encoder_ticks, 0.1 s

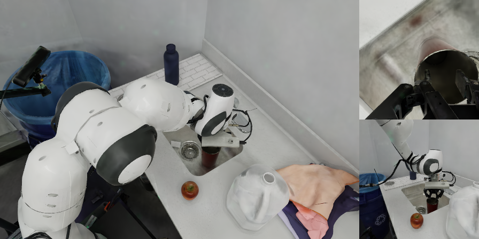R joints -12 25 8 -116 -7 141 -40, 602 -47 -6, 1 0 -100, -65 76 -1, 39. Camera 119 -313 874, 44 42 -79, 69 -72 0
1909,2329,2138,728,1970,3657,1591,39

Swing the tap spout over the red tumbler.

1905,2261,2145,737,1995,3576,1595,40
